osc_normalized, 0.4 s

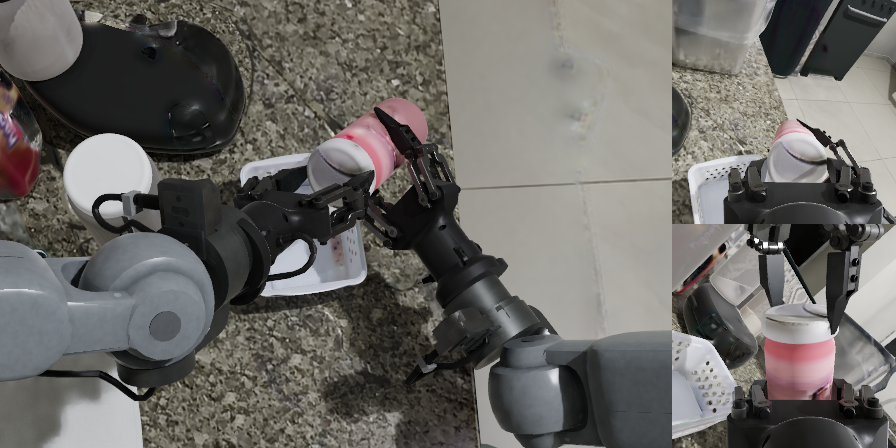R 525 -50 129, 87 49 -4, 35 -54 77, 64. L 466 -21 179, 60 -50 -62, -29 -86 41, 66. Camera 113 -1 1072, 32 -2 -95, -5 -100 0

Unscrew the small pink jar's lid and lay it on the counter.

[0.026, 0.020, -0.005, -0.026, -0.044, 0.033, 0.48, -0.140, 0.101, 0.080, 0.023, 0.023, -0.010, 0.44]
